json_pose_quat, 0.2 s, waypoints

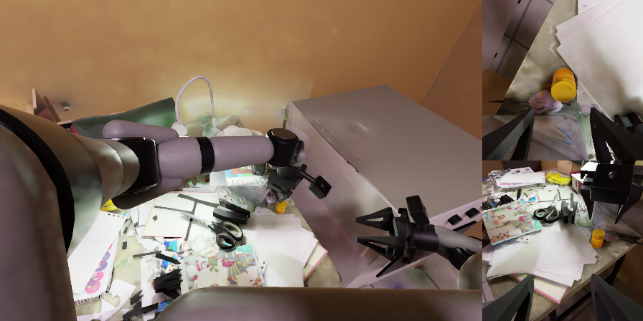R 347 -222 126, 27 93 -25, 96 -28 -1, 50. L 483 -64 83, 0 0 -100, -81 58 0, 49. Base. Camera 64 58 618, 72 0 -70, 1 -100 1
{"right": {"position": [0.347, -0.222, 0.126], "rotation": [0.371, -0.632, -0.473, -0.488], "gripper": 0.050}, "left": {"position": [0.483, -0.064, 0.083], "rotation": [0.001, 0.456, -0.890, 0.001], "gripper": 0.049}, "base": [0.000, 0.000, 0.000]}

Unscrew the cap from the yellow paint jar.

{"right": {"rotation": [0.371, -0.633, -0.474, -0.487]}, "left": {"position": [0.482, -0.063, 0.076], "rotation": [0.001, 0.457, -0.890, 0.001], "gripper": 0.050}}
